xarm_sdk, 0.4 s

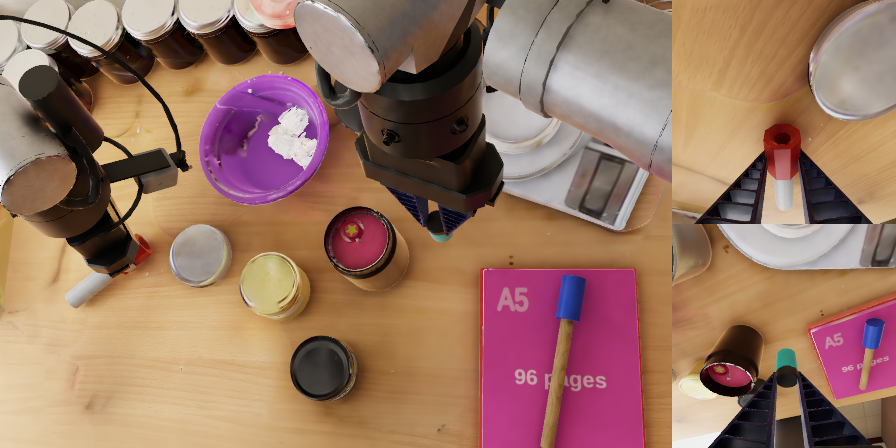R 340 -102 120, -17 6 -98, -34 -94 0, 22. L 322 292 19, -11 13 -98, -77 -64 0, 30. Camera 163 -205 740, 26 30 -92, 9 -95 -28
right.set_servo_cartesian([340.3, -102.3, 119.8, 179.8, 10.2, -20.0])
right.set_gripper_position(180)
left.set_servo_cartesian([322.5, 291.7, 18.9, 180.0, 10.1, -50.1])
left.set_gripper_position(247)

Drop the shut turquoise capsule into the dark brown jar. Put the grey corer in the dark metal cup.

right.set_servo_cartesian([340.1, -102.4, 119.6, 179.8, 10.2, -20.0])
right.set_gripper_position(0)
left.set_servo_cartesian([324.3, 279.5, 63.6, 182.4, 4.5, -50.3])
left.set_gripper_position(2)
